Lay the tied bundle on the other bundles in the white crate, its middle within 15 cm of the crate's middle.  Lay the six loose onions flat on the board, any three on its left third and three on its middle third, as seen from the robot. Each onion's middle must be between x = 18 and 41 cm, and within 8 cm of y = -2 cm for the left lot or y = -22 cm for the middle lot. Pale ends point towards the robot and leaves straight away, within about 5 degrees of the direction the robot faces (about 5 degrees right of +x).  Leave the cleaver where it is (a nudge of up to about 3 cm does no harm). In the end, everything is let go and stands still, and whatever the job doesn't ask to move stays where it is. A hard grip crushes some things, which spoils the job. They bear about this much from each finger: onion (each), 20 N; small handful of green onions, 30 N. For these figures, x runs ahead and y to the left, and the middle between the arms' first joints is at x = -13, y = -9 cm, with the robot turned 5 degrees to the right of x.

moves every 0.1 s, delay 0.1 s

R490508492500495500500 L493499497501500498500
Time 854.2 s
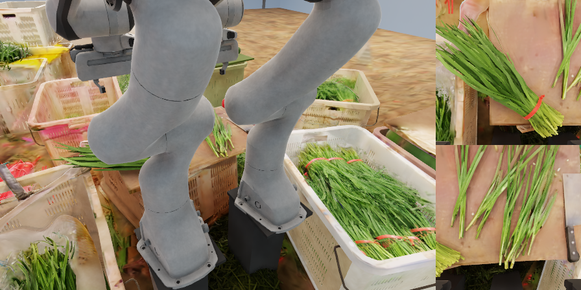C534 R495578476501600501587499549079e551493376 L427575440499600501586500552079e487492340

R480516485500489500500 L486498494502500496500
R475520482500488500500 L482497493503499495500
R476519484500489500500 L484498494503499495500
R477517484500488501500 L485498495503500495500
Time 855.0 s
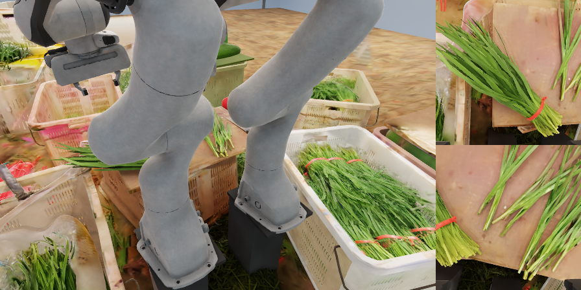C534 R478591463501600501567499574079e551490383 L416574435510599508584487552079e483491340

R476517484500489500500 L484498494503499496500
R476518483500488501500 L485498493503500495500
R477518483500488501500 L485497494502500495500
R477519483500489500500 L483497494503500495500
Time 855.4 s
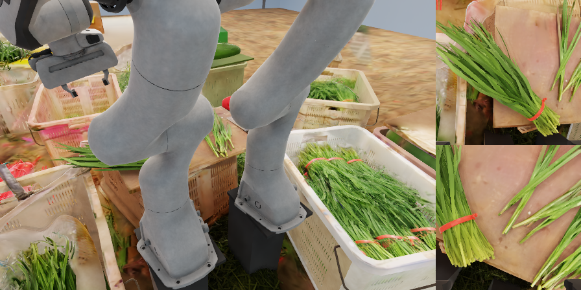C534 R468598456501600500553499585079e547488390 L409573432516598512583480552079e481490342

R476518484500488500500 L483497495503500495500
R476518483499488500500 L484498494503499495500
R476518484499489501500 L484497494502499496500
R476518484500488501500 L484497494503500496500
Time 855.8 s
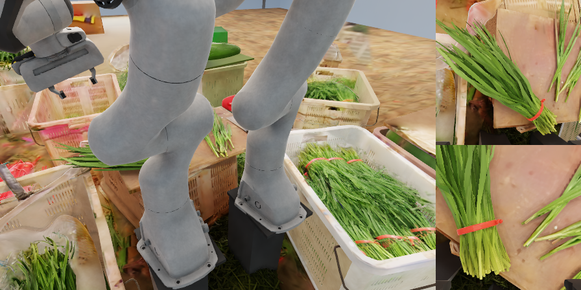C534 R459606449501600500537500593079e539486397 L403572430522596516581472552079e477489344

R476517483500489500500 L484498494503500495500
R476518483499489500500 L484498493503500495500
R476518485500488500500 L484497494502500495500
R476518484500488500500 L484497494502499495500
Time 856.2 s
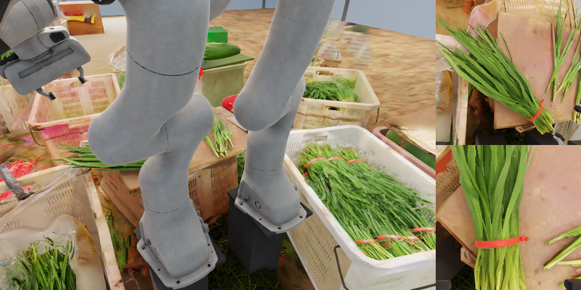C534 R450613442500600500521500598079e529485404 L396571427528594520579466551079e474488347

R487510491500494500500 L480497493503499494500
R496501499 L478497492504500494500
R501498502 L475496491505500493500
L476495492504499493500
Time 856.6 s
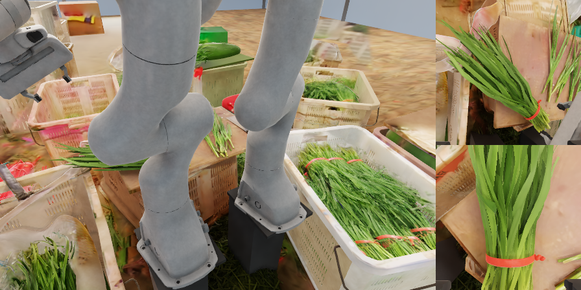C534 R445617439500600500513500599079e523486407 L389570424534591524575458551079e469487350

L478496493504499493500
L481496493503500495500
L485497495503500496500
L492498498
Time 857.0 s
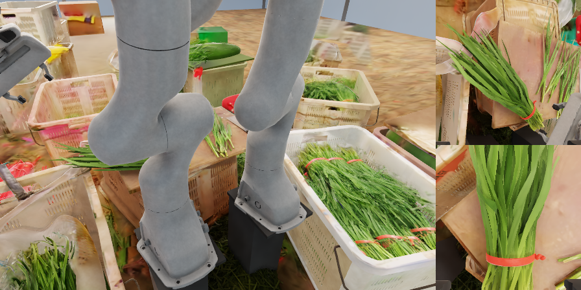C534 R445617439500600500513500599079e523486407 L380568420542586530570449549079e462486357

L493499498501500498500
L493499498501500498500
L491499497502500497500
L492499498502500497500
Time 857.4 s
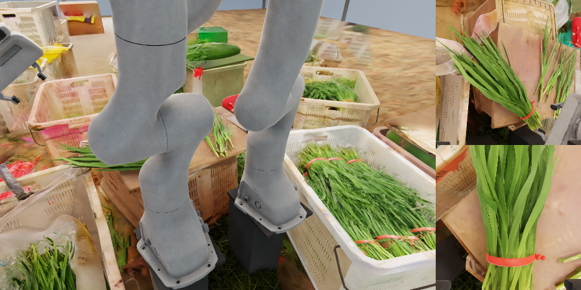C534 R445617439500600500513500599079e523486407 L377568419544584531569446548079e460486360

L493499498
L493498497501500498500
L494498498
L496500498
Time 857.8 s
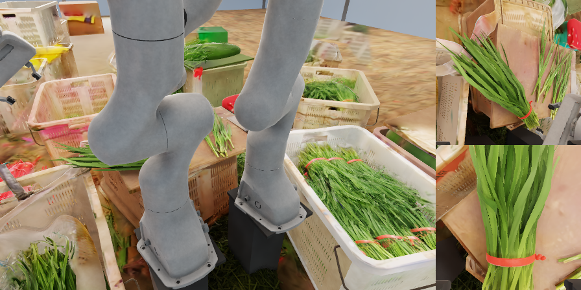C534 R445617439500600500513500599079e523486407 L374567418546582533567443547079e457486363

L498500500
hold
hold
R496514502
R491528503500501500500
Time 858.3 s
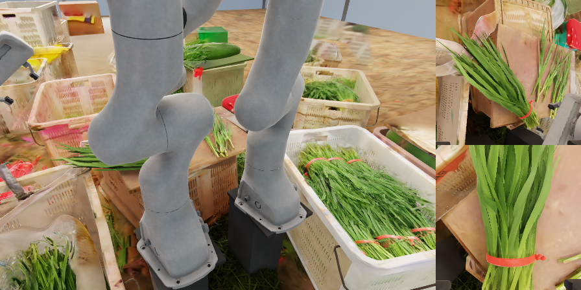C534 R445617439500600500513500599079e523486407 L374567417547582533567443547079e457486364

R490532504
R492531504501502500500
R495526503
R497528502
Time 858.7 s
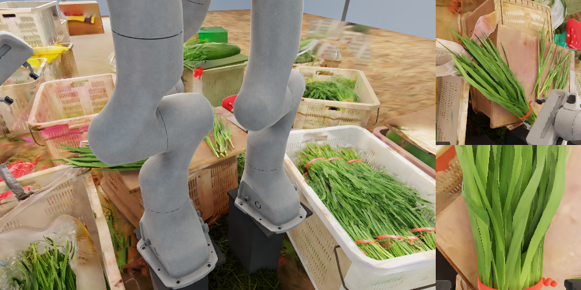C534 R442628440500600499515501599079e511489416 L373567418547582533567443547079e457486364

R497517502
R498511502
R500510500
R501515500
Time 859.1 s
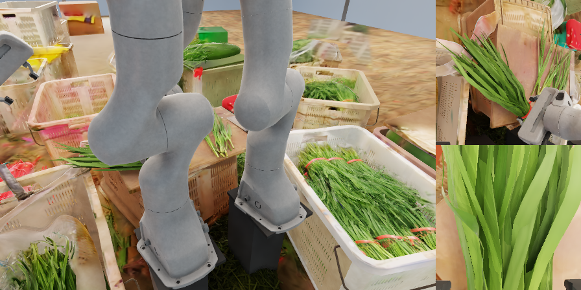C534 R441637440500600500515500599079e503493422 L373567418547582533567443547079e457486364

R500513502
R499508502
R499507500
R500508499
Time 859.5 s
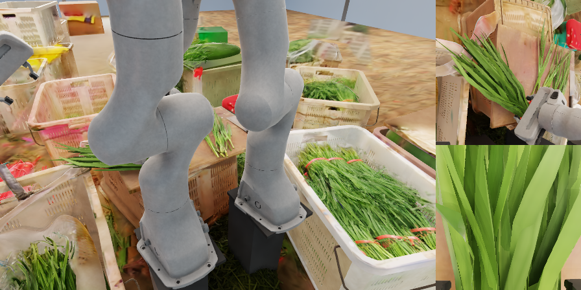C534 R441641441500600500515500599079e499496424 L373567418547582533567443547079e457486364

R500508499
R500507499
R500505499
R500502499
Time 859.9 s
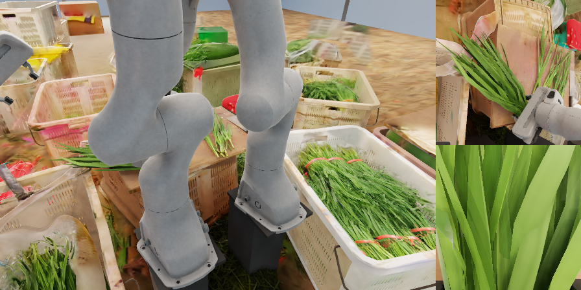C534 R441644441500600500515500599079e497498426 L373567418547582533567443547079e457486364

hold
hold
hold
R500500500500500500460
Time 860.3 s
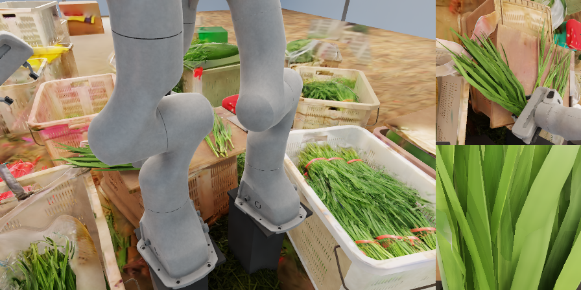C534 R441645441500600500515500599079e496498426 L373567418547582533567443547079e457486364

R500500500500500500460
R500501500500500500460
R500501499500500500460
R500500499500500500460
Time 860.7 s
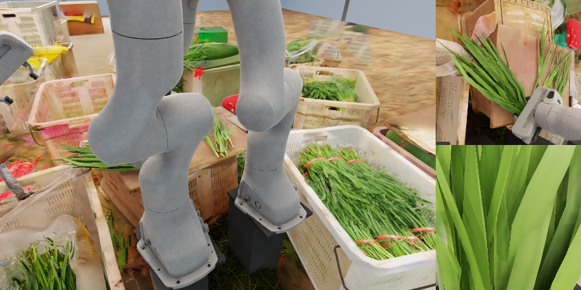C534 R441645441500600500515500599067e496498426 L373567418547582533567443547079e457486364

R500500500500500500460
R500476500
R500452500
R500432501
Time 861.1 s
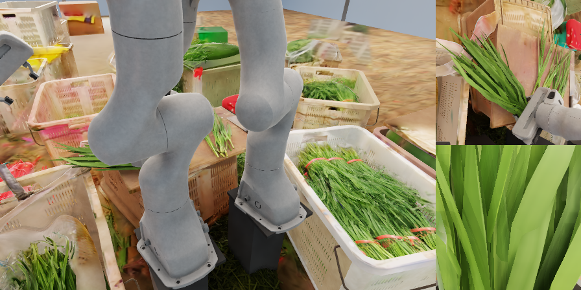C534 R441644440500600500515500599067e497497426 L373567418547582533567443547079e457486364

R501433502
R501466500
R499490502
R499504502
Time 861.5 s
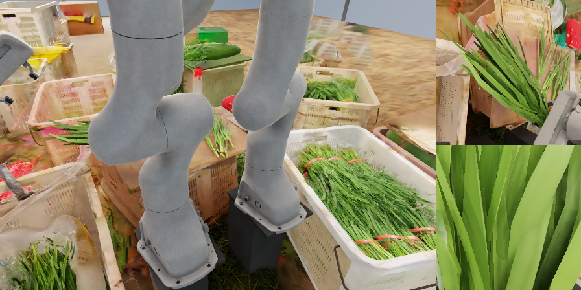C534 R441620440501600500515500599067e518487411 L373567418547582533567443547079e457486364

R498500503
R498494503
R499496502
R499498502
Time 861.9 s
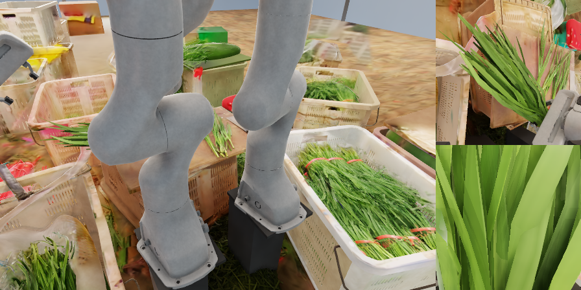C534 R441621440500600500515500599067e517487412 L373567418547582533567443547079e457486364

hold
hold
R501500502e500500501
R503501507499501500490e500500502
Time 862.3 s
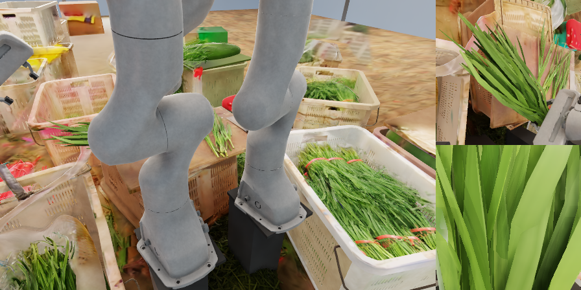C534 R441620441500600500515500599067e517487412 L373567418547582533567443547079e457486364

R507501516499503500490e500500504
R511501526499504500490e501500506
R515501533500504500490e502500507
R520502539500505500490e502500509
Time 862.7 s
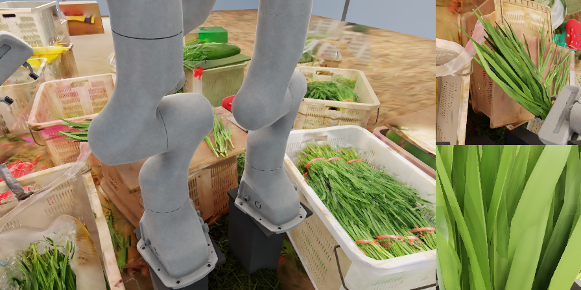C534 R444621446500600499519501598067e517487413 L373567418547582533567443547079e457486364

R525502544499506501490e503501510
R532502549499507501490e504501511
R539503552499507501490e505501512
R545503552500508501490e506501513
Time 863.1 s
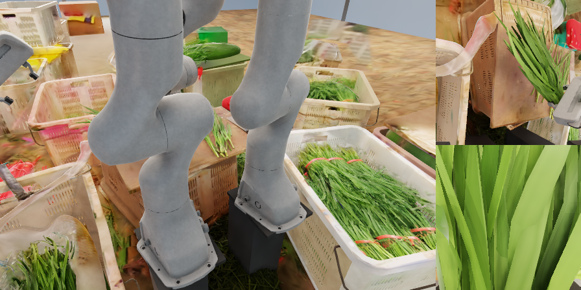C534 R456622467499600498529502596067e519488418 L373567418547582533567443547079e457486364

R553504552500509501490e508501513
R561503551499509501490e511501513
R569504548499510501490e513501513
R576504543500511502490e515501513
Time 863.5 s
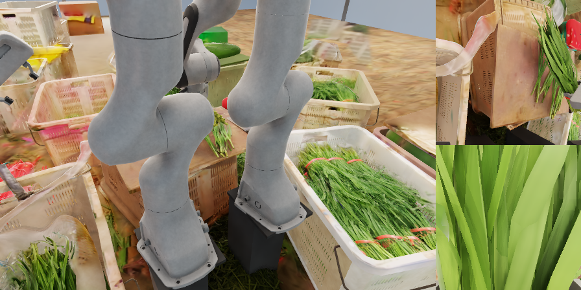C534 R480623489498600497542503590067e523488423 L373567418547582533567443547079e457486364

R582504537500511502490e518501512
R588504529500511502490e521501510
R593504521500511501490e523501509
R595504511501511501490e525501506
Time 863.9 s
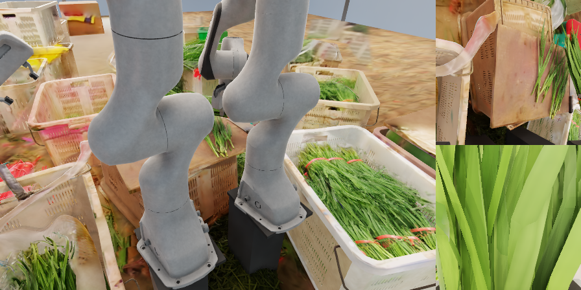C534 R511624502495600498556505583067e529488427 L373567418547582533567443547079e457486364

R597504501501511502490e526501504
R598504490501512502490e526501501
R600505480501513501490e527501498
R596505470501512501490e526501496
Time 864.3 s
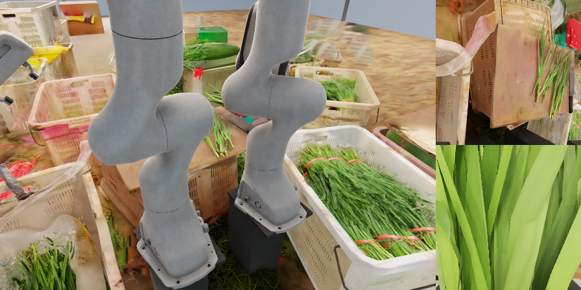C534 R551626503493600500570505572067e539489429 L373567418547582533567443547079e457486364

R586505462502511501490e524501494
R580504454502511501490e522501490
R575504446502511500490e521501488
R567505440501511500490e519501487
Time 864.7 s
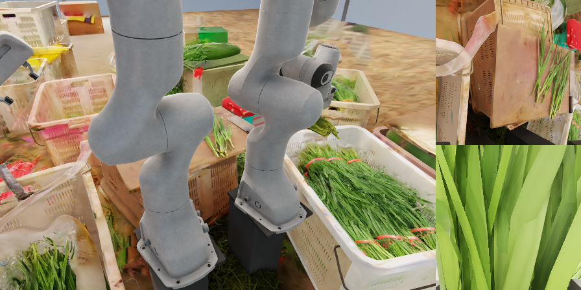C534 R590628487492600503582504558067e550489426 L373567418547582533567443547079e457486364

R558504437502511500490e517501486
R550504434502510500490e515501485
R543504432501509500490e514501483
R534504433501509500490e512501483
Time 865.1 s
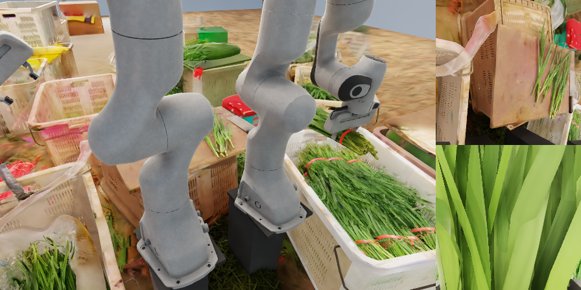C534 R616629460493600507590503543067e557490420 L373567418547582533567443547079e457486364

R527504436501508499490e510501484
R521503440501508499490e507501484
R514503444501507499490e506501485
R510503449501506500490e505501486
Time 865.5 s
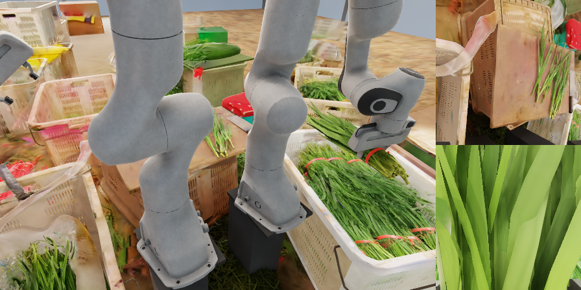C534 R629631430496600509595501530067e562490412 L373567418547582533567443547079e457486364

R506502456501506500490e503501488
R503502465500505500490e503501491
R501501472500503500490e501500492
R500501480500502500490e501500494
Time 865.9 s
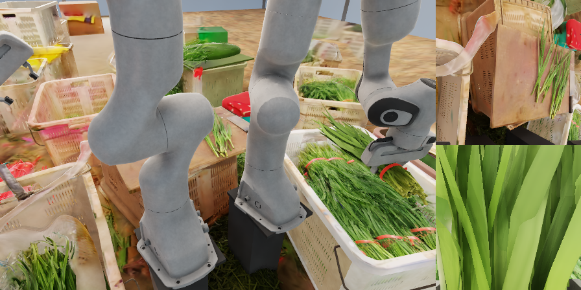C534 R632631413497599510598501522067e563490407 L373567418547582533567443547079e457486364

R500501488e501500497
R499501497e501500499
hold
hold
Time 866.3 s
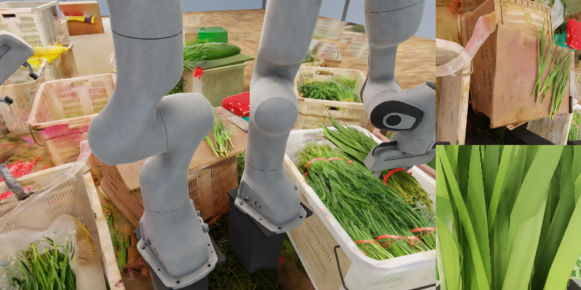C534 R632632408497599510598500521067e564490405 L373567418547582533567443547079e457486364

hold
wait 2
R500515500
R500530500501500500490
R501541500502500500490
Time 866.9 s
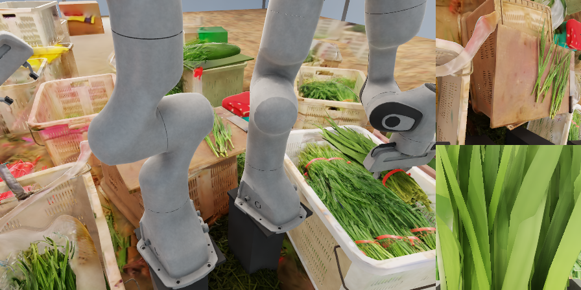C534 R632635408497599510598501521067e566492405 L373567418547582533567443547079e457486364

R502527500
R503518500
R501516501501500500490
R499522501
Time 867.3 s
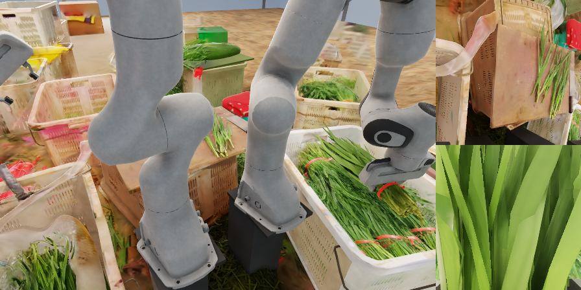C534 R632646408497599512598501520067e579498403 L373567418547582533567443547079e457486364

R501519499
R502511500501500499490
R501508501
R500509500
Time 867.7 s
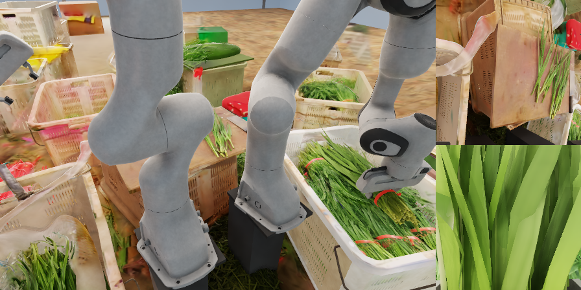C534 R632653408497599512598501520067e585503401 L373567418547582533567443547079e457486364

R500509500
R500505501
R500504501
R500507501
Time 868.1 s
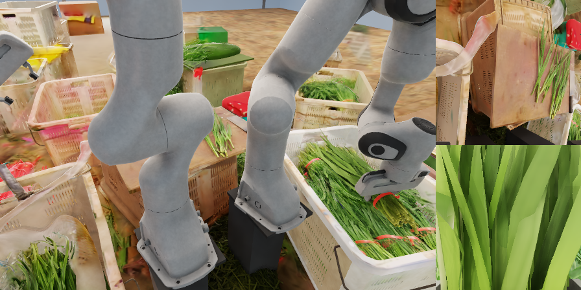C534 R632656408497599513598500520067e588505400 L373567418547582533567443547079e457486364

R500509501
R499507501
R499505502
R499503502
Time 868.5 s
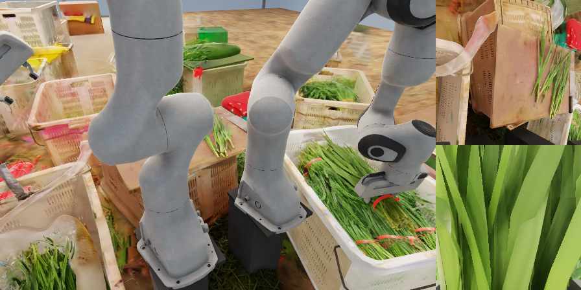C534 R632657407497599513598500520067e589506399 L373567418547582533567443547079e457486364

R499503502
R499503502
R499503502
R499502502
R499502502
R499502502
R499502502
R499502502
R499502502
R499501502
R499501503501500501514
R499501503501500501512
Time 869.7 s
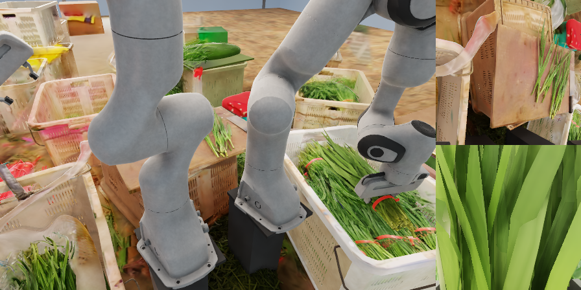C534 R632657407497599513598500520067e589506399 L373567418547582533567443547079e457486364

R499501503501500501512
R500501501500500500505
R500500497
R500500498
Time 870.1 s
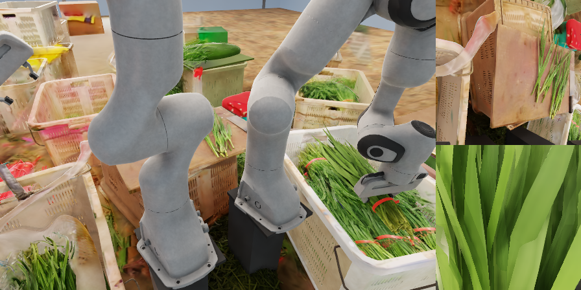C534 R632658409497599514598501520078e590507399 L373567418547582533567443547079e457486364

hold
R500476499
R500452499
R499439500496507500500
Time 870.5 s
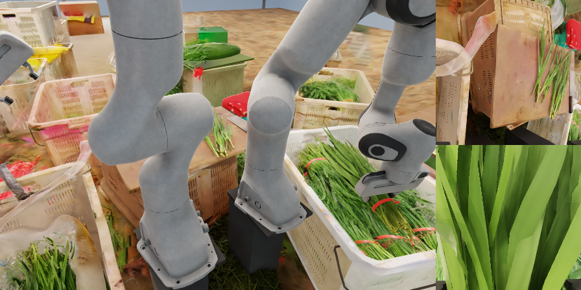C534 R633653408497599514598500520078e586504400 L373567418547582533567443547079e457486364

R497447501492514500500
R497459501489516500500
R498457499490516500500
R498472497494509500500
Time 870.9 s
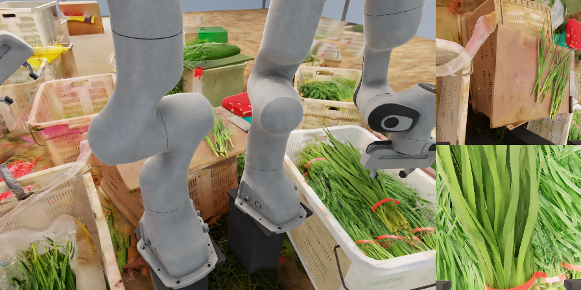C534 R633631408499600504600501501078e565491407 L373567418547582533567443547079e457486364

R498491498498502500500
R499507499
R501503500
R501498500
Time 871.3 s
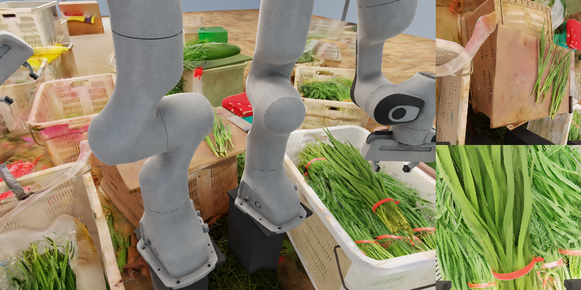C534 R632627408500600500600500496078e558489406 L373567418547582533567443547079e457486364

hold
hold
R500500502e500500501
R501500509e501500502
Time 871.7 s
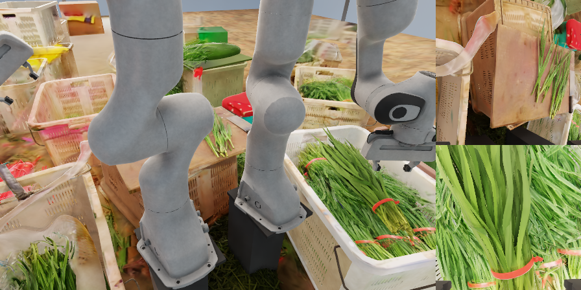C534 R632627408500600500600500496078e558488406 L373567418547582533567443547079e457486364

R501500519e502501505
R502501530500499500500e503501508
R501502540499498500500e504502510
R500502548499498500500e505502513
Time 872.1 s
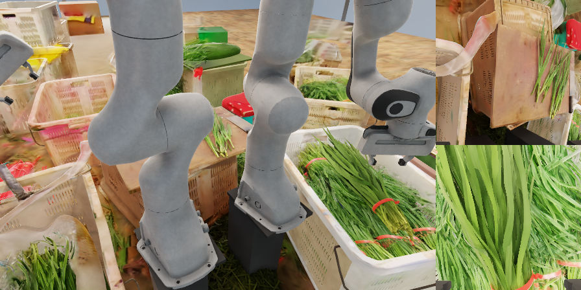C534 R632627417500600500600500498078e558489409 L373567418547582533567443547079e457486364

R497501555500497500500e504502515
R492501562500497500500e502502517
R486502568500497500500e501503519
R479502574499496500500e500503522
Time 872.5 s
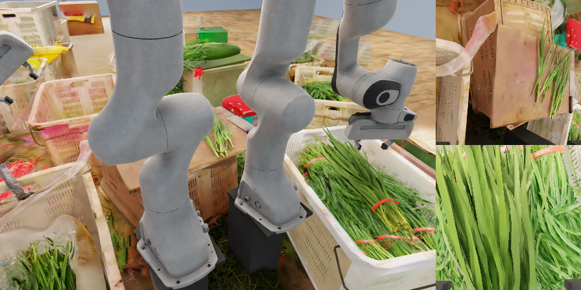C534 R631627437500600500600500502078e559489414 L373567418547582533567443547079e457486364

R471502577499496500500e497503524
R462502578499496500500e494504525
R453503578500496500500e492504526
R443503577500496500500e489504526
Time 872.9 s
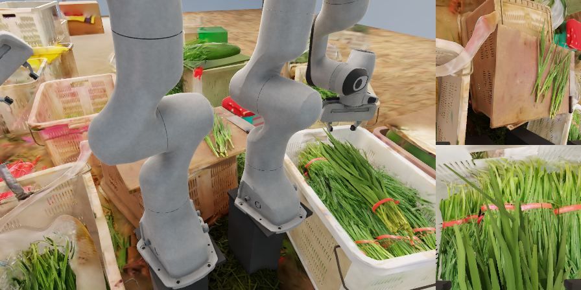C534 R616628473500600500600500510078e557491425 L373567418547582533567443547079e457486364

R433503574500496500500e485504526
R423503569500496500500e480504525
R415503562500496499500e477505524
R407503554500495499500e474505522
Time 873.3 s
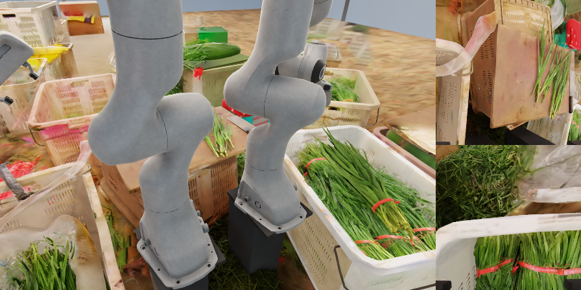C534 R590629501500600500599500516078e551492434 L373567418547582533567443547079e457486364

R402503544500495500500e471505519
R398504533500496500500e469505517
R396504523499496500500e467505514
R395504513499496500500e466505510
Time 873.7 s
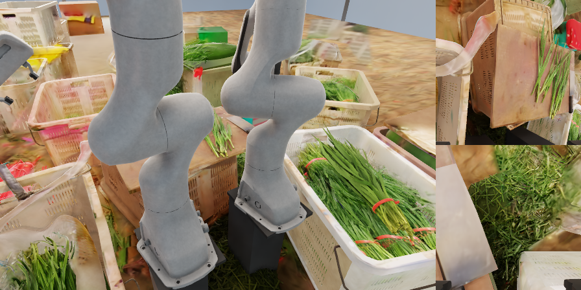C534 R543630521500600500597500525078e537494442 L373567418547582533567443547079e457486364

R397503503500496500500e465505506
R401503493500496500500e466505502
R406504484500496499500e467505499
R413503478500497499500e469505497
